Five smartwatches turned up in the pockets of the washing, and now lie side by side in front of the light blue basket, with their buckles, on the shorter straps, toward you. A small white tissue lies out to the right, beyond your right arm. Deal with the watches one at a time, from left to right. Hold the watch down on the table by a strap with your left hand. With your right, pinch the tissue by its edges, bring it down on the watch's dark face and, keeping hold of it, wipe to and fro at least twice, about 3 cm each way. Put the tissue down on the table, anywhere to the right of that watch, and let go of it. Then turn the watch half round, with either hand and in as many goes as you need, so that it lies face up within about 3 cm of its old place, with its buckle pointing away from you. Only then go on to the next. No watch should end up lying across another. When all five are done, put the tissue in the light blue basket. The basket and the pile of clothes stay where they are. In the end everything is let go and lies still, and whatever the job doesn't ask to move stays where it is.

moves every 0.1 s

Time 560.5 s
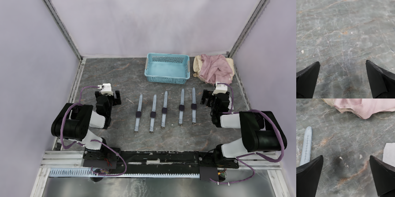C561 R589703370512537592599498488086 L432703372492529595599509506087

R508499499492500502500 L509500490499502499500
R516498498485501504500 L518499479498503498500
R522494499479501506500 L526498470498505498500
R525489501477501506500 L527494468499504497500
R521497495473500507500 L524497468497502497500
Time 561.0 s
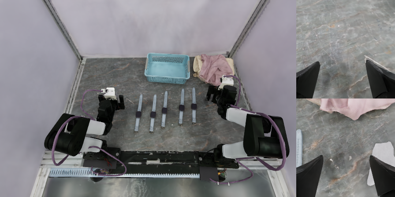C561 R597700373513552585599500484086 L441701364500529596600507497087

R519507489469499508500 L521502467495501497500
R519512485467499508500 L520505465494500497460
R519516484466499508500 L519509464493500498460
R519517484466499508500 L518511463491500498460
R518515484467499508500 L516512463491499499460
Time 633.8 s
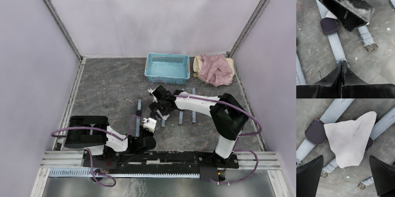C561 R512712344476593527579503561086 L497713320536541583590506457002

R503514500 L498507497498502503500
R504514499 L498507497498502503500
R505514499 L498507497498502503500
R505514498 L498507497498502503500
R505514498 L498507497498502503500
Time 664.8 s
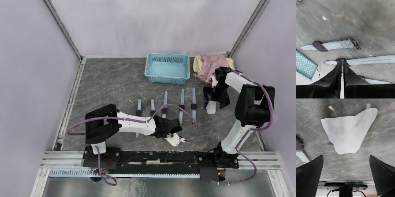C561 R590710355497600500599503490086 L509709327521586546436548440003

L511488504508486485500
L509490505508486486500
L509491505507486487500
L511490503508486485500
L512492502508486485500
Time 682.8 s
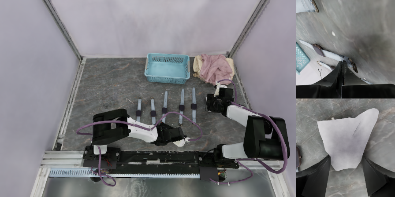C561 R590713356505579561599503489058 L514715326527575560460565436002

R500494507503499499500 L497506498
R500496506 L497506498
R500496506 L497506498
R500496506 L497506498
R501496505 L497506498
R501496505 L497506498
R501496505 L497506498
R501496505 L497506498
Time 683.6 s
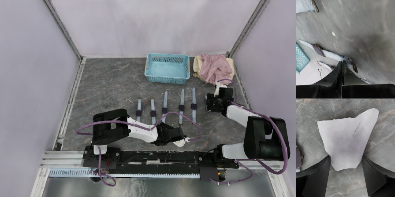C561 R590712357504578562599503490058 L514715326527575560460565436002

R501497504 L497506498
R501498502 L497506498
L497506498
L497506498
L497506498
R500487499 L497506498
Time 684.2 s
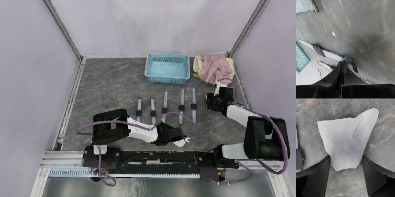C561 R590711358504577563599502490058 L514715326527575560460565436002

R500474499 L497506498
R486471497496496499500 L497506498
R473477491491492497500 L497506498
R460494482484488496500 L497506498
R457506474480488495500 L497506498
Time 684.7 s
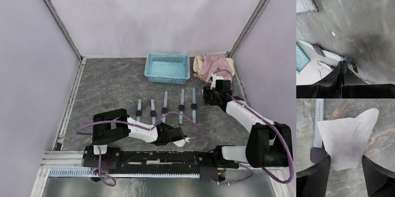C561 R580698362499576565600499502058 L514715326527575560460565436002

R461511472479489494500 L497506498
R463514474479489493500 L497506498
R464515475479490493500 L497506498
R464514476480490494500 L497506498
R464513476481490494500 L497506498
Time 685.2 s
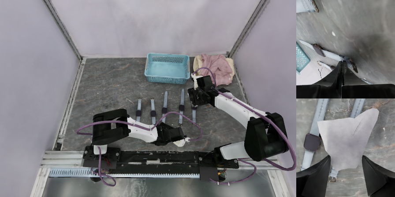C561 R561699358492586551597495524058 L514715326527575560460565436002

R464512476482490494500 L497506498
R464512476482489494500 L497506498
R465512476482489494500 L497506498
R466513476482489495500 L497506498
R466514476482488495500 L497506498
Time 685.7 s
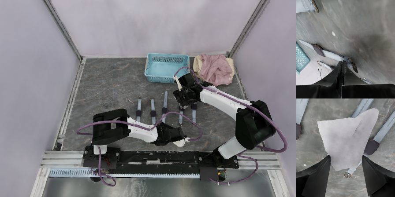C561 R543700356488592538590494543058 L514715326527575560460565436002

R468516475482488496500 L497506498
R472516476483489496500 L497506498
R479516477484490497500 L497506498
R490513480487494497500 L497506498
R494513482488494497500 L497506498
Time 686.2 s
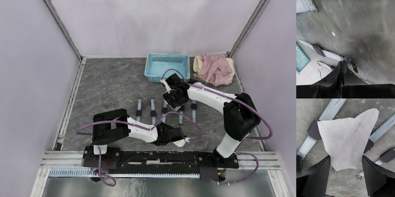C561 R531703353485595527584498555058 L514715326527575560460565436002

R495512482489495497500 L497506498
R493513483489494497500 L497506498
R494513483490495497500 L497506498
R496513484490495497500 L497506498
R498512484490496497500 L497506498
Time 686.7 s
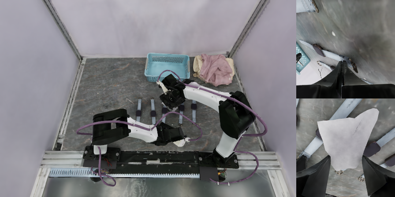C561 R526704352483596523580500559058 L514715326527575560460565436002

R497512485490496497500 L497506498
R497512484490496496500 L497506498
R500511484491496496500 L497506498
R503510485492498496500 L497506498
R506509485492499497500 L497506498
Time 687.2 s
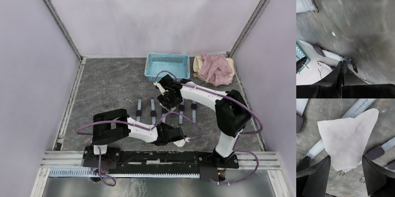C561 R524705351483596520578501562058 L514715326527575560460565436002

R507509486492499497500 L497506498
R507509486492499497500 L497506498
R507509487492500497500 L497506498
R507508488493500497500 L497506498
R506506491495500497500 L497506498
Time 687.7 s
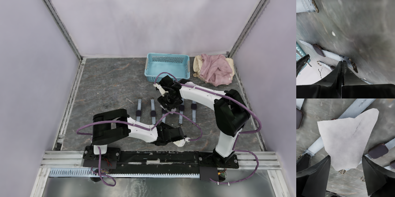C561 R524707349484598515578503563058 L514715326527575560460565436002

R504503495497500498500 L497506498
R502501498 L497506498
L497506498
L497506498
L497506498
L497506498
L497506498
L497506498
L497506498
L497506498
L497506498
L497506498
R499507502498500499500 L497506498
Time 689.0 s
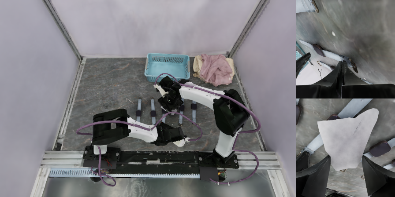C561 R525707348486598513578503563058 L514715326527575560460565436002

R499515501496500497500 L497506498
R500518501495500496500 L497506498
R501516498495500496500 L497506498
R502509498497500497500 L497506498
R501504499498500498500 L497506498
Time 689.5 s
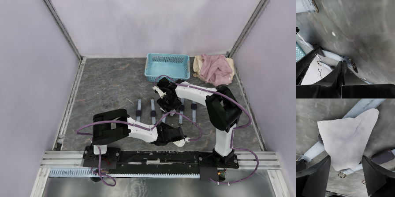C561 R525713348489599508578503563058 L514715326527575560460565436002

R502502498 L497506498
R502502498 L497506498
R503502497 L497506498
R503502497 L497506498
R503502497 L497506498
R502502497 L497506498
R498502493498498498500 L497506498
R493502490498497498500 L497506498
R487502485498494498500 L497506498
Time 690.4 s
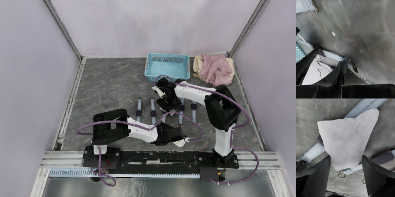C561 R524713348490599508577502564058 L514715326527575560460565436002

R481502479497492498500 L497506498
R481501479497492498500 L497506498
R485501481497493498500 L497506498
R496500492497498499500 L497506498
R505500500497502499500 L497506498
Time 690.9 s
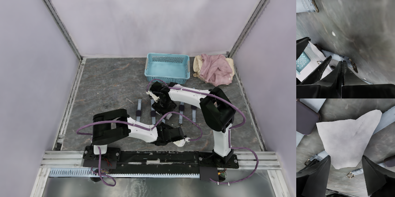C561 R518714343492600506572502570058 L514715326527575560460565436002

R513500508497505499500 L497506498
R518500512497507499500 L497506498
R521501514497508498500 L497506498
R519500512497508498500 L497506498
R507500502497503498500 L497506498
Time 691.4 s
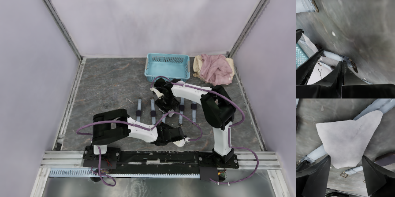C561 R523715347493600503577504564058 L514715326527575560460565436002

R498499494498498498500 L497506498
R489499486498495498500 L497506498
R484500482498493497500 L497506498
R483500480498492497500 L497506498
R486500482498493497500 L497506498
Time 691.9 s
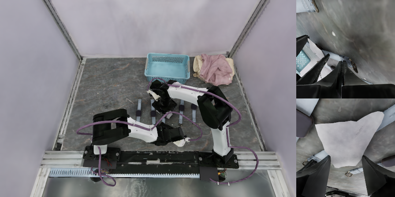C561 R519715344495600501573503569058 L514715326527575560460565436002

R498500492497498498500 L497506498
R507500501497502498500 L497506498
R515500509497506498500 L497506498
R520500513497508498500 L497506498
R523501515497509497500 L497506498
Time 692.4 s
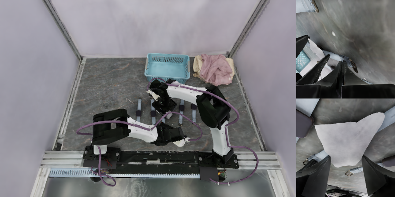C561 R520715345496600499574504567058 L514715326527575560460565436002

R520500512497508497500 L497506498
R508500502498502497500 L497506498
R498499493498498497500 L497506498
R490499486498495497500 L497506498
R485500481498493497500 L497506498
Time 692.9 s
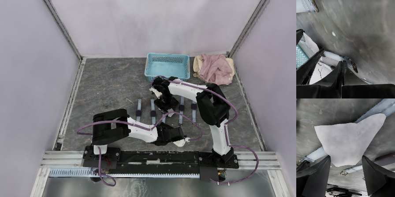C561 R522715347498600497576504565058 L514715326527575560460565436002

R484500479498492497500 L497506498
R487500481497493497500 L497506498
R498500492497498497500 L497506498
R507499501497502497500 L497506498
R516500508497506498500 L497506498
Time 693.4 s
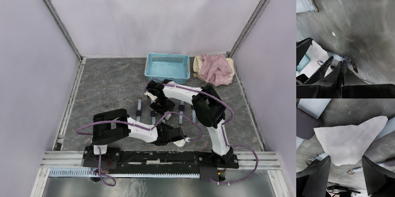C561 R517715343500600495572503570058 L514715326527575560460565436002

R521500513497508498500 L497506498
R523501515497509498500 L497506498
R521500513497508497500 L497506498
R517483508498506498500 L497506498
R515466505499505498500 L497506498
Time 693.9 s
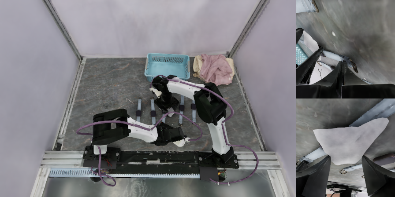C561 R524715349501600493578504563058 L514715326527575560460565436002

R512468502499503498500 L497506498
R510475500 L497506498
R508483496 L497506498
R507486496 L497506498
R505486498 L497506498
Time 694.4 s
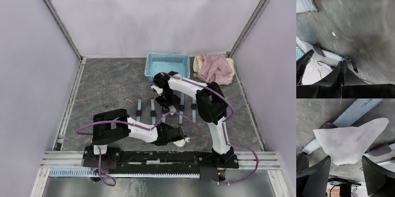C561 R525711349503599490579504561057 L514715326527575560460565436002

R504487500 L497506498
R502489501 L497506498
R502494502 L497506498
R501499502 L497506498
R501503501 L497506498
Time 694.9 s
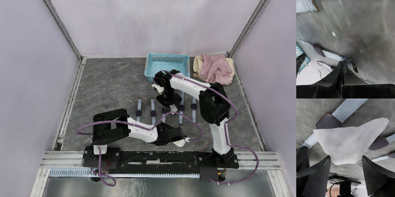C561 R526707349502600492579503561057 L514715326527575560460565436002

R500503501 L497506498
R500503500 L497506498
R499503500 L497506498
R499503500 L497506498
R499503500 L497506498
R499503500 L497506498
R499503500 L497506498
R499503500 L497506498
R513500501500506500500 L497493498
R527498503501511500500 L498480499
R540498503501515500500 L498468499
R545494504502517501500 L499456500
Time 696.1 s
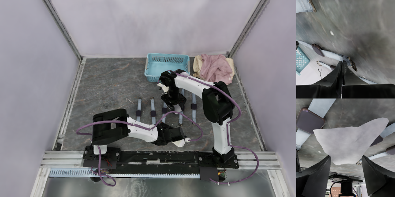C561 R535708349503599490585503552057 L513715325525578558457562435002

R542492505504517502500 L500457501
R540494505505516502500 L504460504501499497500
R540497504504516502500 L504469505502498496500
R540500503503516502500 L503476505502498497500
R540501504503516502500 L504476510497493494500
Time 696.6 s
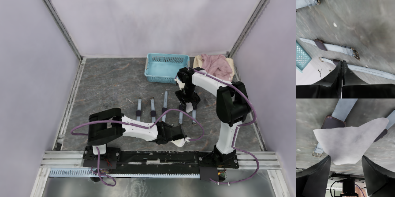C561 R553707351500600492595502531057 L512710324523580556455560434002

R540501503503515501500 L506476514492487491500
R540501503503515501500 L507478518488482488500
R540501503503515501500 L504484517486480489500
R541501503503515501500 L501491514485480491500
R541501503503515501500 L500496512484480493500
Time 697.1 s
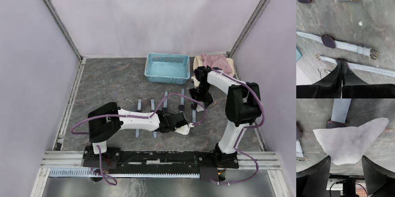C561 R571708353498600493600502509057 L514705331522584549476553419002

R540503502503515501500 L499501511483479495540
R540505502503515501500 L499502511483478496540
R538511501503512501500 L499501511483478496540
R535517502503509501500 L498500510484477496528
R524520502502504501500 L498500510484477497523
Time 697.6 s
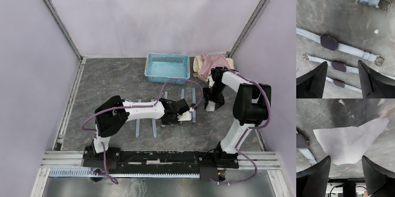C561 R587710354497600496599502488057 L515706337515592537502537407063

R514521502 L497500510484477498510
R505521501501497501500 L498500510484477499500
R501521498499496501500 L496500509484476499500
R500517497499496501500 L496500509485476500500
R500513498499496501500 L495499508485476501500
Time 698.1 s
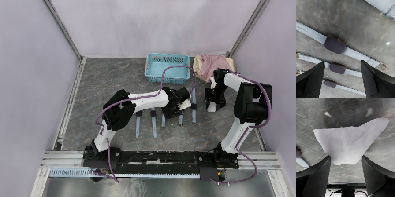C561 R590714355497600498599503487057 L516707343508597524529520406068

R499510497499497501500 L495499508485476502500
R499509496499497501500 L495499508485475502500
R499509495498497501500 L494499508485475503500
R499509494498497501500 L493499507486475504500
R499507495498497501529 L493499506486475505500
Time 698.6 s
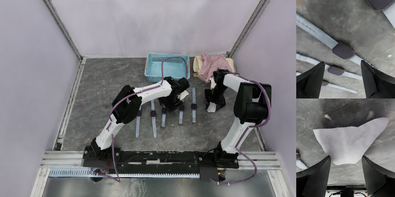C561 R590716354497600497599503489061 L517709350502599510555507417068

R499505497499498501529 L492499505486475506500
R499497500500499501522 L492498501488458504500
R499491500 L491496496491443502500
R499490500 L491494492494450502500
R499487502 L495493493496456501500
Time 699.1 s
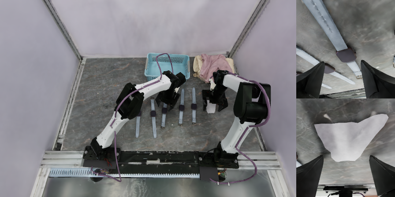C561 R590717354497600496599503490086 L516710352497600500588502452068

R499485503502500500500 L497491493498465501500
R499482505 L498490494498467500500
R499480508504500500500 L498487497500468500500
R499478510505500500500 L498485500501469499500
R499477510505500500500 L499482502502470498500
